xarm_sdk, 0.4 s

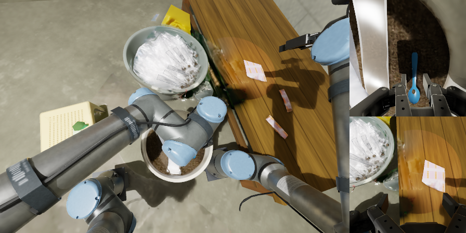R 378 -524 641, 51 -1 -86, 1 -100 1, 88. L 102 -141 377, -24 0 -97, -19 -98 5, 30. Camera 71 1 972, 31 -13 -94, -18 -98 8
right.set_servo_cartesian([377.8, -523.9, 641.4, 179.0, -30.3, 1.2])
right.set_gripper_position(850)
left.set_servo_cartesian([101.5, -140.6, 376.6, 177.3, 13.4, -11.7])
left.set_gripper_position(291)

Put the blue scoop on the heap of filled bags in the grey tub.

left.set_servo_cartesian([101.4, -140.4, 372.3, 177.4, 13.6, -11.9])
left.set_gripper_position(292)
